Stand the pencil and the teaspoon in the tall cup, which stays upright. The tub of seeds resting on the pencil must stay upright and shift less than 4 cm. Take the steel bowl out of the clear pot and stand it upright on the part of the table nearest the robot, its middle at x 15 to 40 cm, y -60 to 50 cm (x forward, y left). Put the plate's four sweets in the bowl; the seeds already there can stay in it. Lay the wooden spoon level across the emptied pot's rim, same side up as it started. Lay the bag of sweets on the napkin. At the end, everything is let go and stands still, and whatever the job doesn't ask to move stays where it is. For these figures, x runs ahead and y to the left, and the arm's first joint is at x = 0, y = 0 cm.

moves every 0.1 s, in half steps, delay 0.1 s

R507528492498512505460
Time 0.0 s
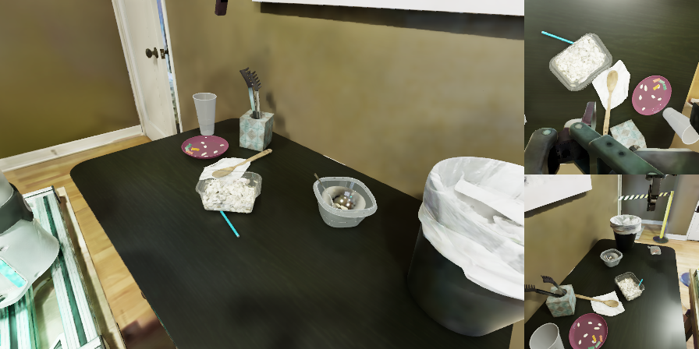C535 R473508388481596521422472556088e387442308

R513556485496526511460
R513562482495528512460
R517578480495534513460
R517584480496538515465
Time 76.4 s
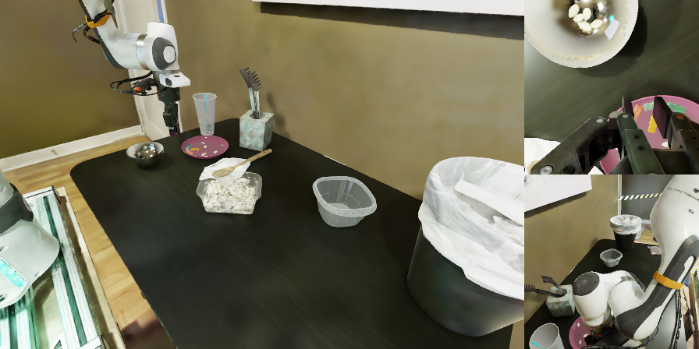C535 R424610469502600492490508599026e410471383

R581544547512508501500
R570542541509506500500
R555552540511506499500
R541558538511504499500
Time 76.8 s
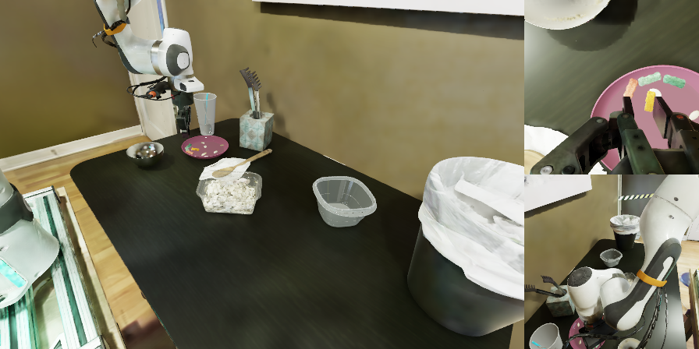C535 R433613473501600494493506600026e414475384

R530560534511504499500
R527558531511504499500
R526552530509504500500
R524544526509504500500
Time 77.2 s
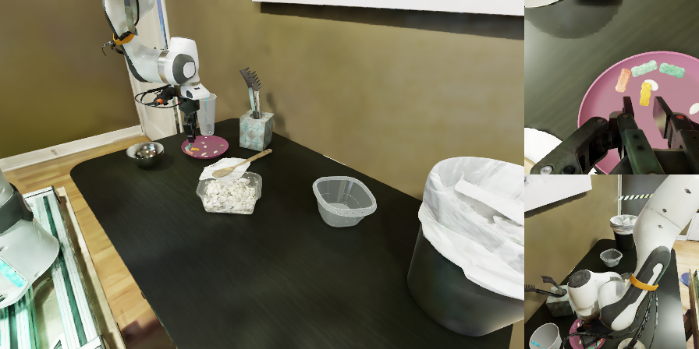C535 R438619475501600497496503600026e416480387

R521538525509502500500
R520534523509502500500
R517530521509502500500
R511526513504502500500
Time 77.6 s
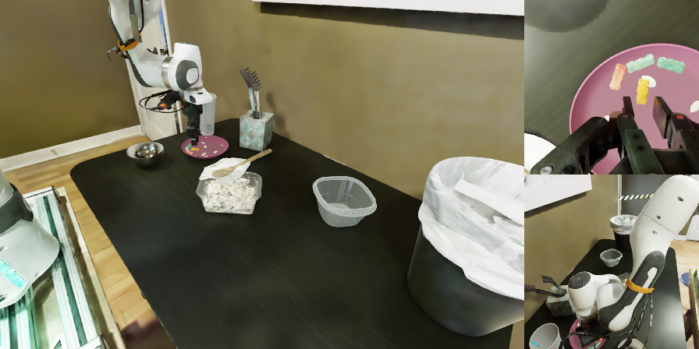C535 R440623477501600499497501600026e417483389

R506522504501500502500
R503518501
R504516503
R504516503
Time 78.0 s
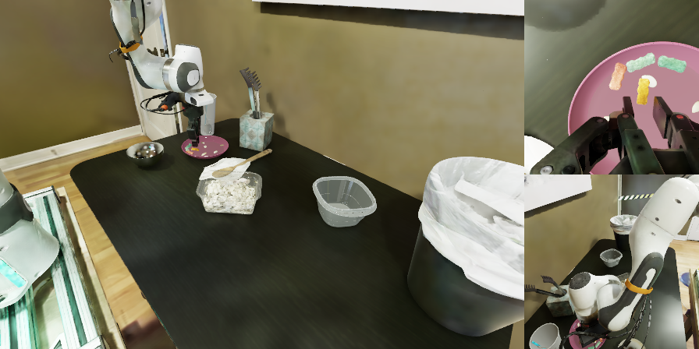C535 R441624477501600499497501600026e418484389

R505516502
R505516502
R505516502
R504514503
R503510505
R500506509
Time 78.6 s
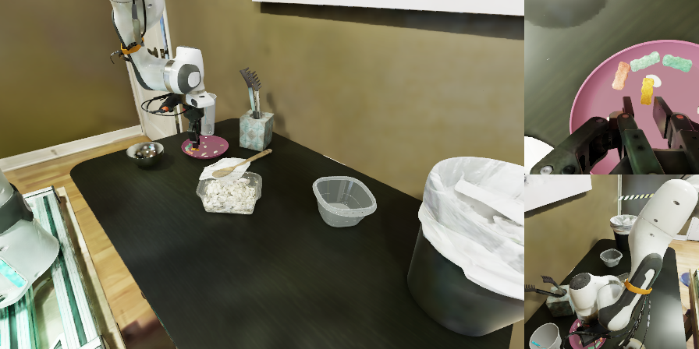C535 R441625476500600499497501600026e418484389

R498502510
R497498508
R497498504
hold
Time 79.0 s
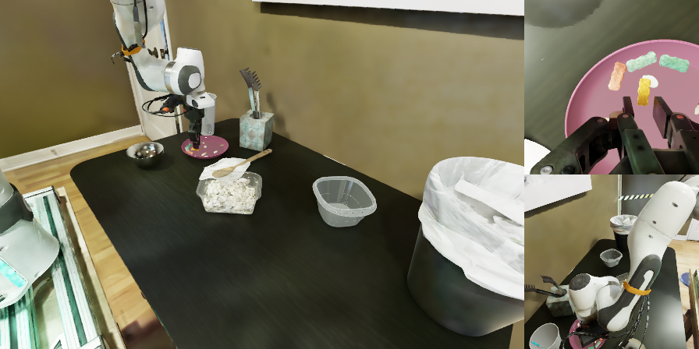C535 R441626477500600499497501600026e419485390

hold
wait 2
R503508505502500499500
R504516512
R505522515504500498500
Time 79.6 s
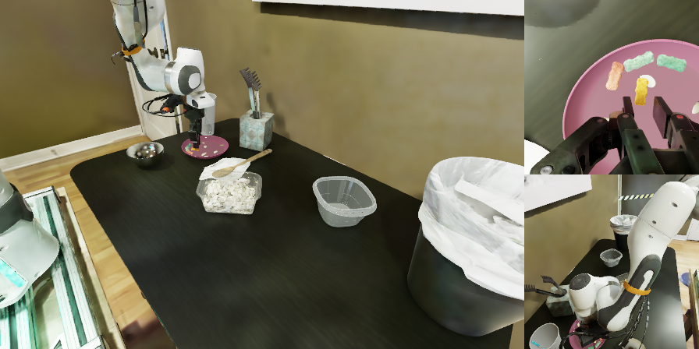C535 R441626478500600500497500600026e419486390

R505520515
R505520511
R504520509
R504518507
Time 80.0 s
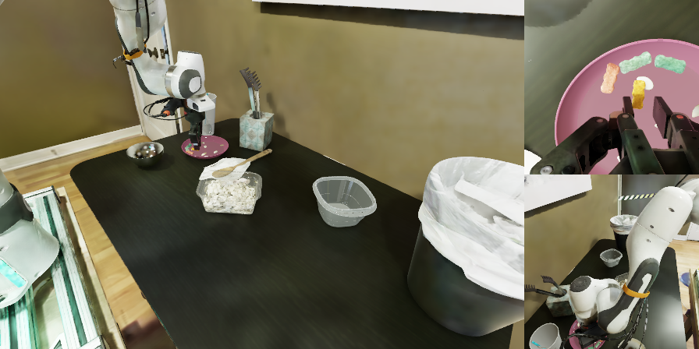C535 R441629479500600502497498600026e419488391

R502512499497500499500
R501508493
R500504491496500500500
R501500493
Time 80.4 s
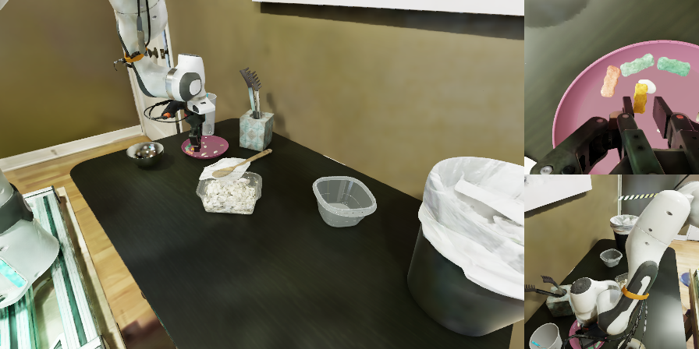C535 R441631479500600501497499600026e419489391

R501500493
R501500493
R501500493
R501500493
R501500493
R502498495
R502498495
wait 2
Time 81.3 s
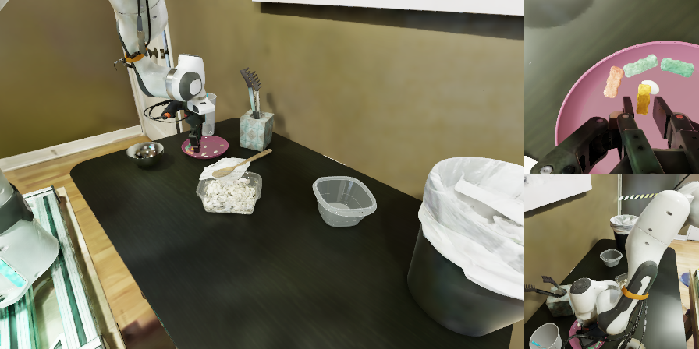C535 R441631478500600500497500600026e419489391

hold
hold
hold
hold
R496498502499500498475
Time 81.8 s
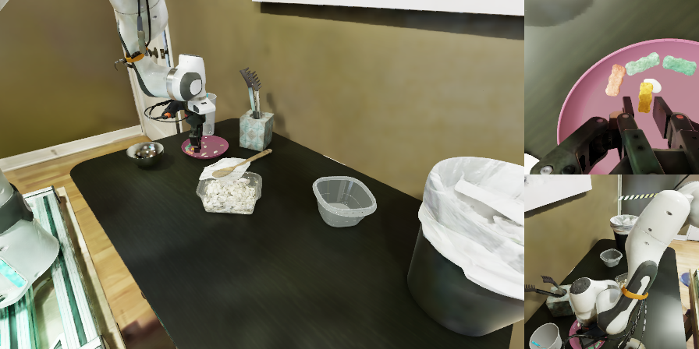C535 R442631478500600500497500600026e419489391

R498500501499500498475
R498500501499500498479
R498500501500500500489
R500500500500502500492
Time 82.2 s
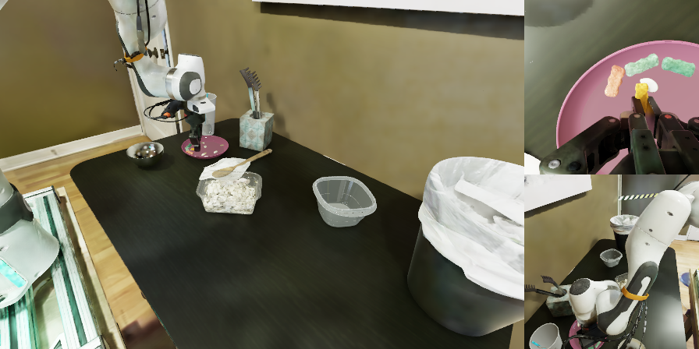C535 R441631478501600499497501600009e419489391

R500500500500502500492
R502500499500502500492
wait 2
R500470500500498500492
R498440501500494500492
R477410485500478500492
R454388469500464500492
R432396449500458500492
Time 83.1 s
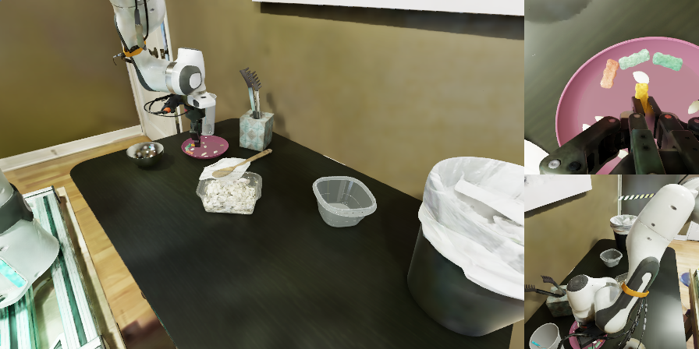C535 R441624479501600500493500600009e418485390

R421414430498458501492
R418430420497458499492
R443454430498468496492
R444466432500468496492
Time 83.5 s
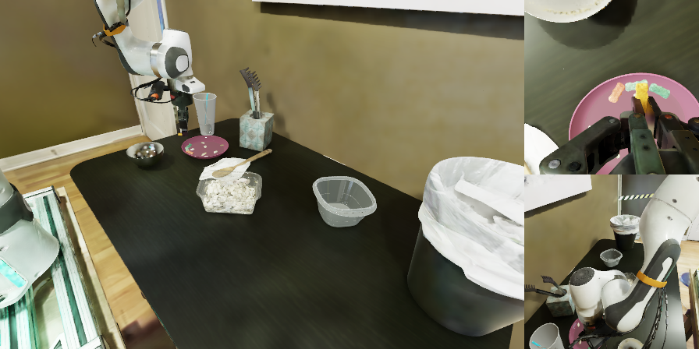C535 R430613475499600499476500597009e414474384

R440472434501466497492
R430474432503462496492
R447476448505470497492
R446486449507468496492
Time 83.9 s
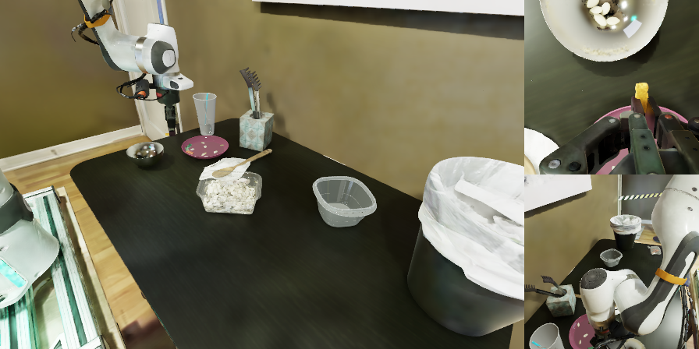C535 R421610467499600497463502593009e411468380

R440494447507466496492
R430502441507462496492
R446500453507470496492
R446516460509470496492
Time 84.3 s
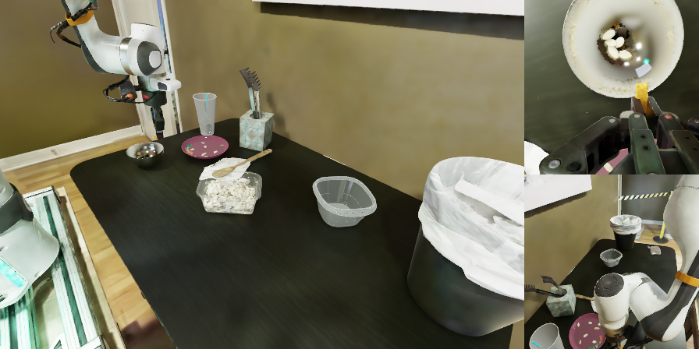C535 R413610461499600497453502588009e409465377

R450530467512466496492
R451536469512466496492
R462548477510474497492
R473554486508482498492
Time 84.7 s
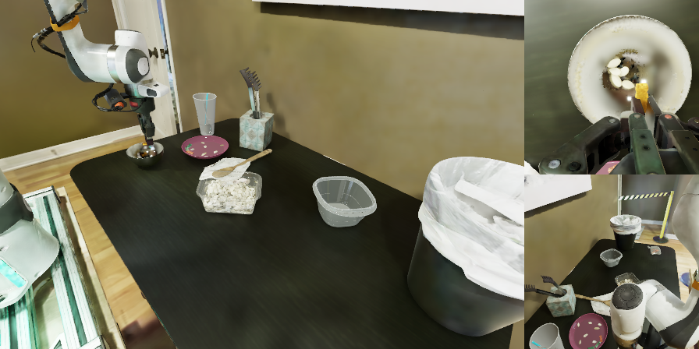C535 R404615455500600499441501581009e406464378

R485554496508488498492
R492552502508490498492
R496544504506492499492
R495536507506494499492
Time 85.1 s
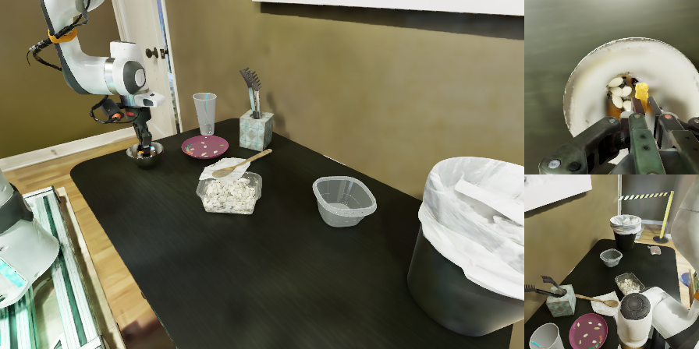C535 R401621453500600499438501578009e405467380

R495528512508494498492
R494524514508494498492
R494518514508494498492
R495512509504494498492
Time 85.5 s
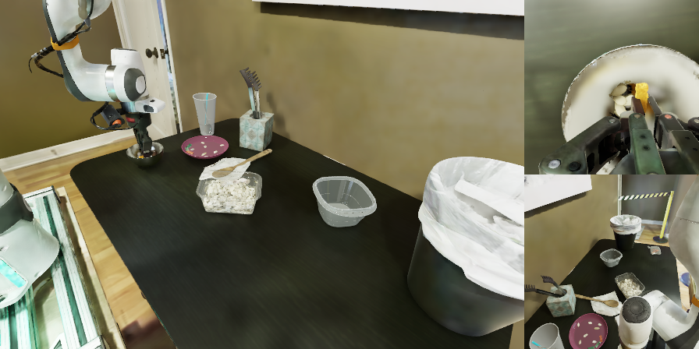C535 R401626452500600499437501578009e405469382

R496508502502494499492
R496506502
R496504502502494499514
R497504504502494499509
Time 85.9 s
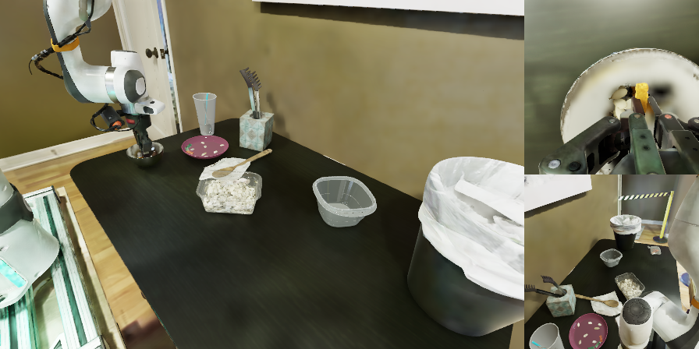C535 R401627451500600499437501578009e405470383

R497504504502494499509
R497504504
R497504504
R497504504
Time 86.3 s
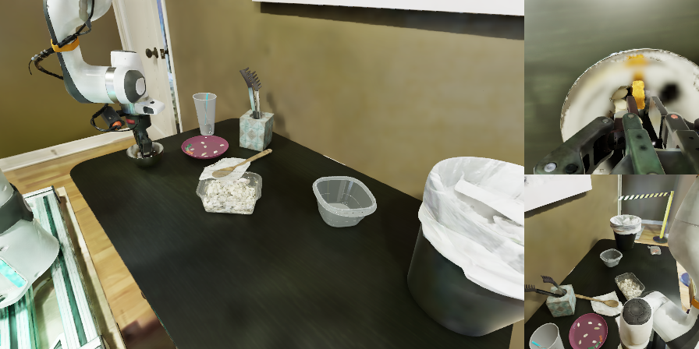C535 R401627451500600499437501577018e405470383

R497502504
R498502505
R498500505
R498500505
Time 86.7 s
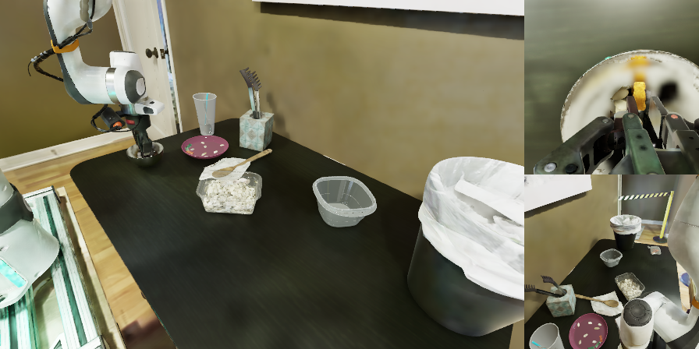C535 R401627451501600499435501576018e405470383

R497500504
hold
hold
hold
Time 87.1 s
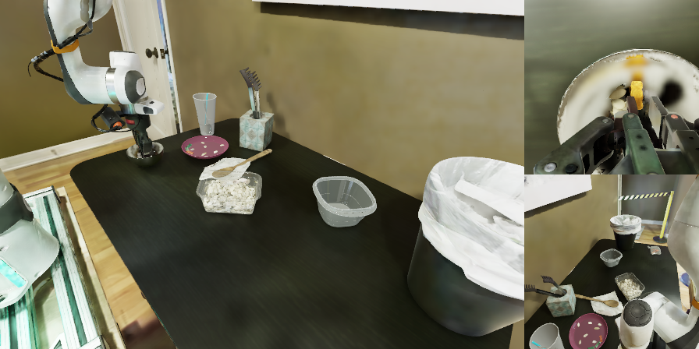C535 R400627452501600500435501576018e405470383

hold
hold
hold
hold
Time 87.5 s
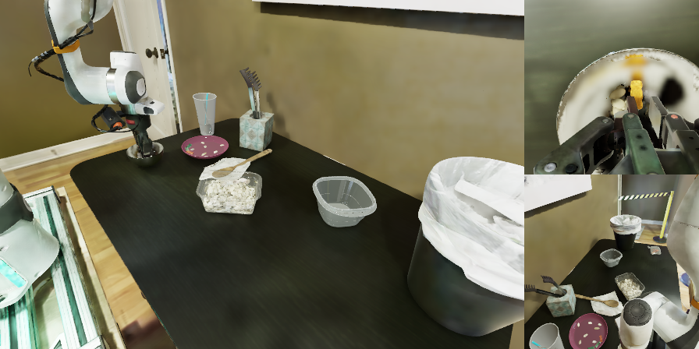C535 R400627452500600500435500576018e406470383

hold
R500452500502492504500
R500404500504484507500
R531384522508472512500
R564378535508460516500
R583406537506460517500
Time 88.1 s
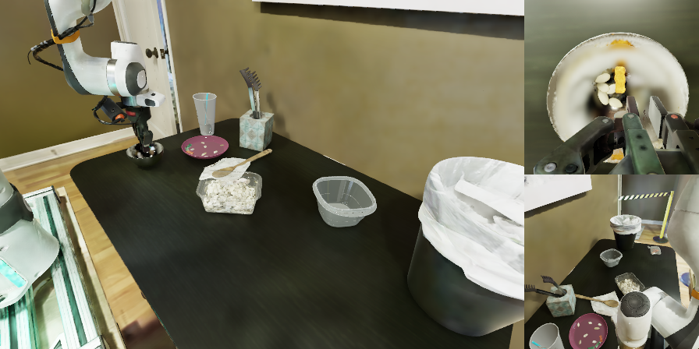C535 R401618457496600504430494571018e410467379

R584438543504462516500
R572464547504464516500
R539484539501472515500
R531502545502472517500
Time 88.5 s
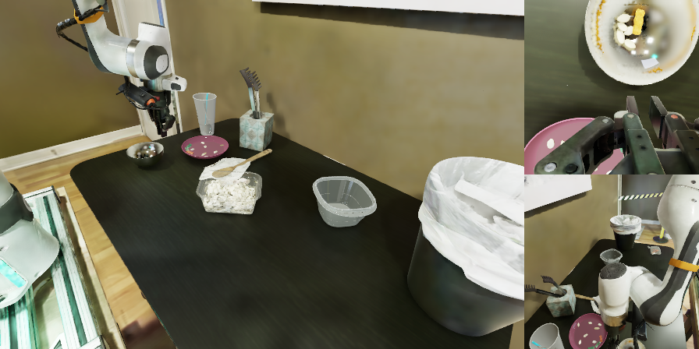C535 R414608463491599508421488560018e419464373

R532518551502470517500
R542524562504468518500
R535524552504474518500
R538532555504474518500
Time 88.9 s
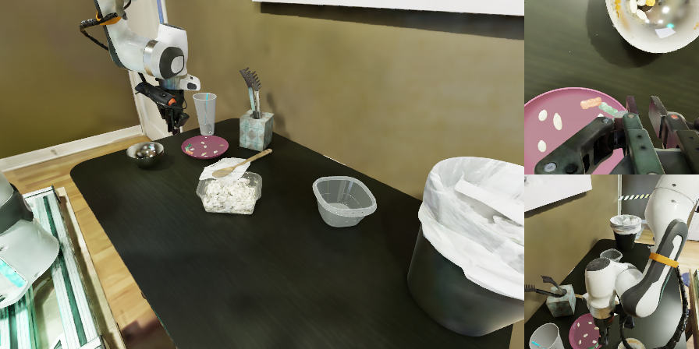C535 R422608470485599509414483549018e425469375

R536538556504472518500
R539542561505470520500
R532538556504474518500
R517546547504474518500
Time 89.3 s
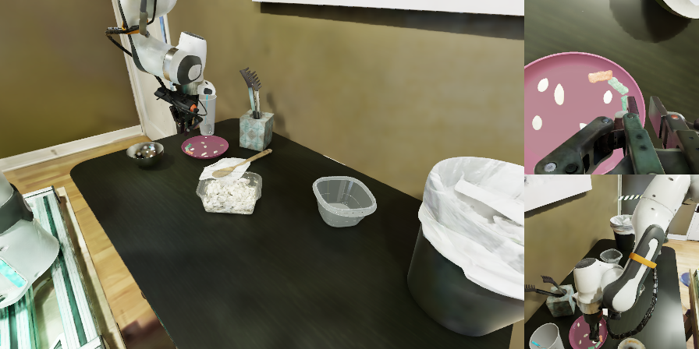C535 R431613478479597510410476537018e434479378

R502548539504476518500
R491548531505476515500
R486542527504478513500
R488536521504480512500
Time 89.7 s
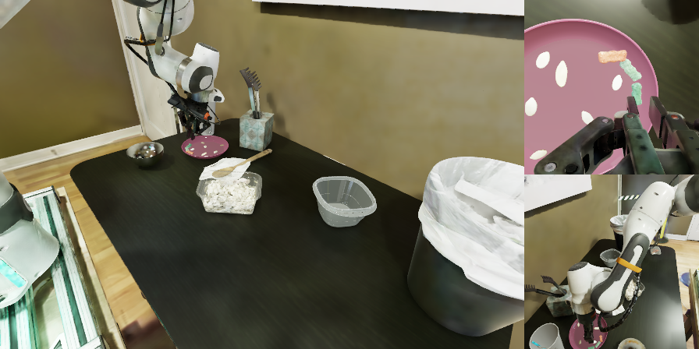C535 R434620483473596511408471527018e438489381

R488526517502482513500
R491520513501484511500
R492518511501486511500
R490512507500488509500
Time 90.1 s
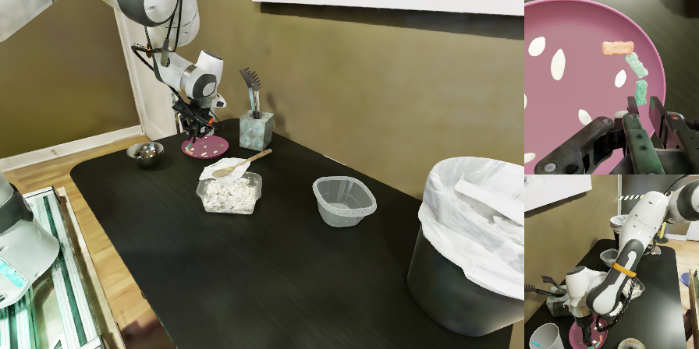C535 R434624485470595511408468522018e440495383

R487508497497490508500
R485504487493490508500
R484500486493490508500
R486498489495492507500
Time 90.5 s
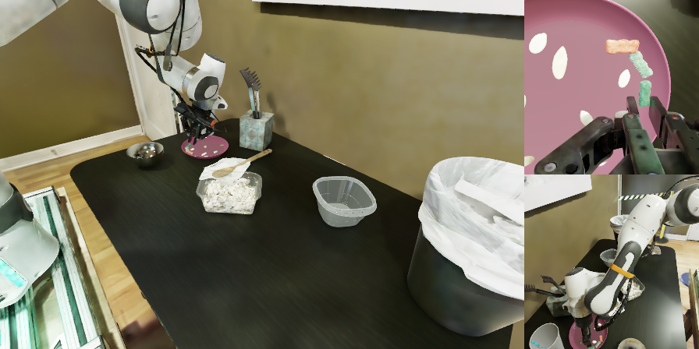C535 R434626485468594510408467521018e441497383

R486498494498492505500
R486500494498492505500
R486500494498492505500
R486500494498492505500
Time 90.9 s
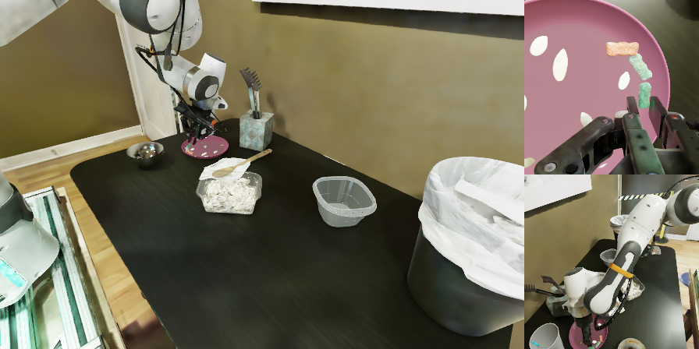C535 R434626485468594509408466520018e441497383

R487498495498494505500
R491498500
R495500503
R497500504
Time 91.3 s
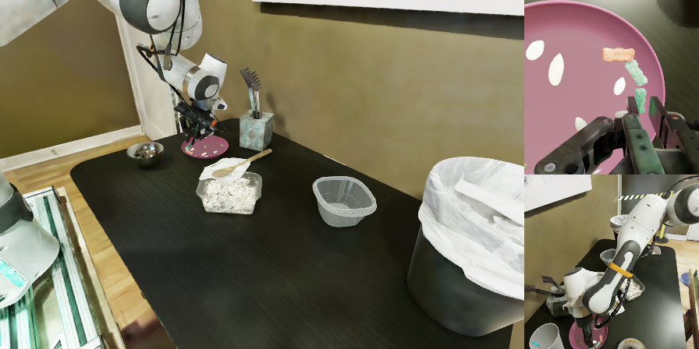C535 R433626484465593508408464518018e441497383

hold
hold
hold
R504502498
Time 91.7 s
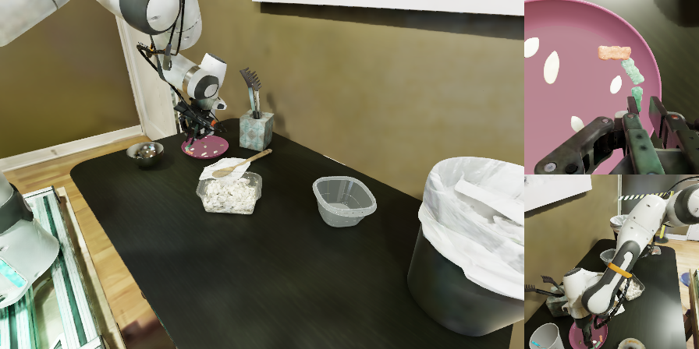C535 R432625485464593507409464518018e440497384

R505502497
R504502498
hold
hold
hold
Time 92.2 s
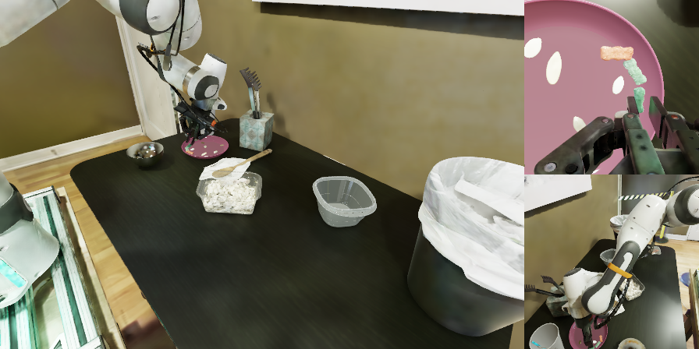C535 R432626485465593507408464518018e440497384

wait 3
R500506504502502499500
R498514510504502498500
R498518514505502497500
R495522516506502499500
R495524516506502499500
R495520513506502499500
R498516505502502499500
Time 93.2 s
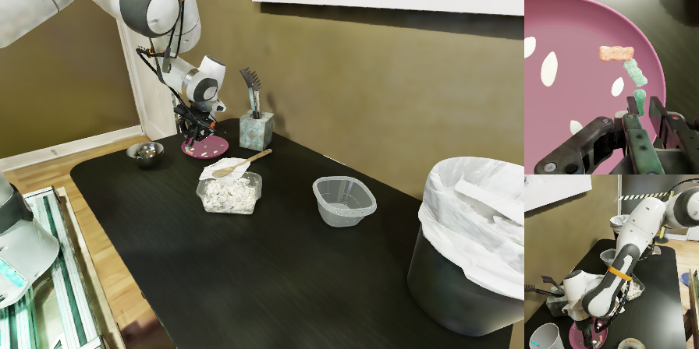C535 R431628485465593507408464518018e440499385

R499510498
R499506498500502500500
hold
hold
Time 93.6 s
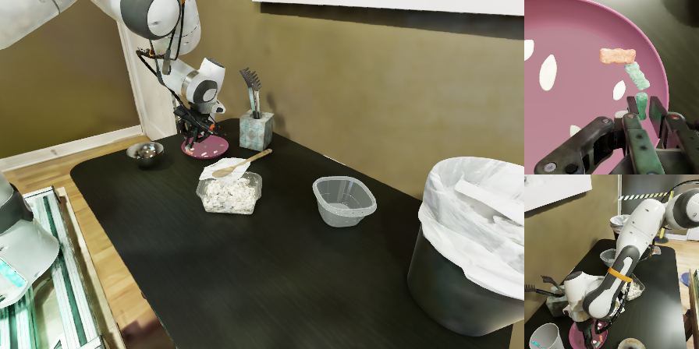C535 R431629485465593507408464518018e439500385

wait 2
R500504500500502500483
R500504500500502500483
R500504500500502500486
R498502501500502500492
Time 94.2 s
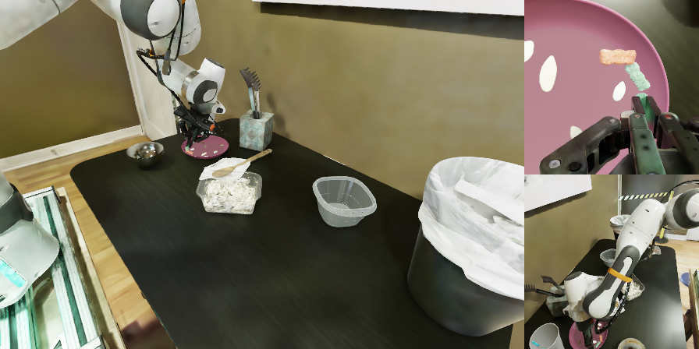C535 R431630485465593507408464518009e440500385

R498502501500502500492
R498502501500502500492
R511476499501500497492
R521450496500498496492
R506418481500490487492
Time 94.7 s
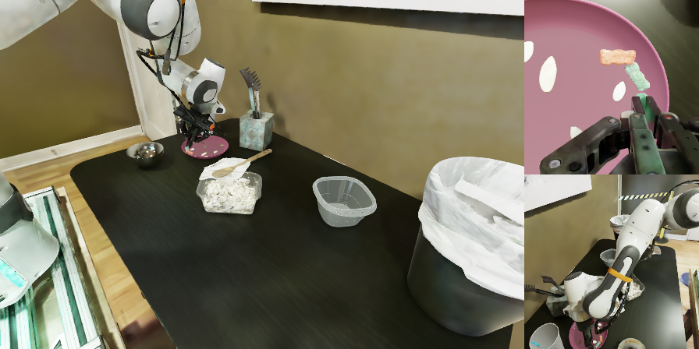C535 R431629485465593507408464519009e439499385

R491388464499484480492
R462382427496478473492
R437384400496474469492
R432410384495474467492
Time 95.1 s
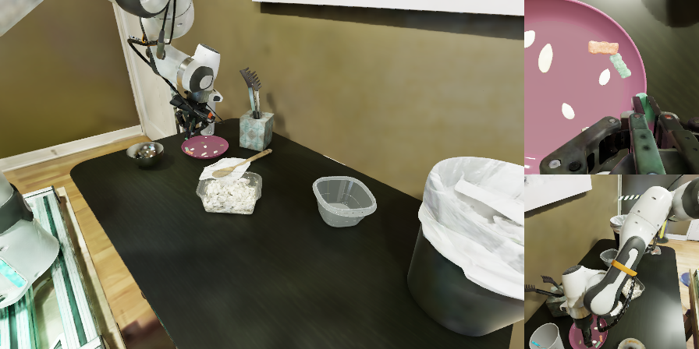C535 R430620485469595508406468514009e437492383

R435432378495478467492
R446450382496480469492
R453470387497482470492
R456482393499482471492
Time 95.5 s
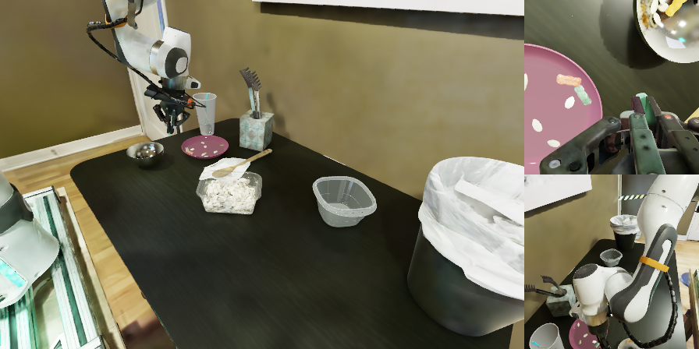C535 R417610472481598502402481503009e427474378

R455490400500482473492
R456510410502482472492
R456526421505482473492
R463532434504482476492
